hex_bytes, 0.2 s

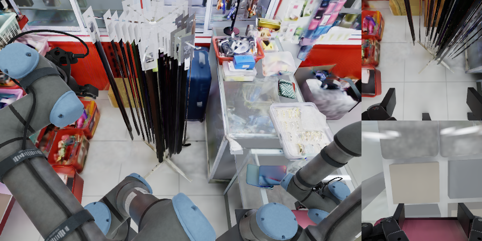R 675 1183 270, 0 100 0, 100 0 -3, 67. L -335 582 501, 1 89 45, 100 -2 1, 87. Camera 1196, 2 82 57, 100 -2 0

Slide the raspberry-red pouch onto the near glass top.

77F7F08007FE8097C23A980080080080080080001A
